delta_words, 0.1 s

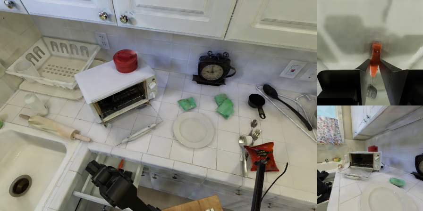R -231 980 248, 8 91 41, -97 -2 24, 14. Camera 820, -1 82 58, 100 1 0

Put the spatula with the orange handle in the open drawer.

R left 3 down 1 away 1 tipaway 0 close 14
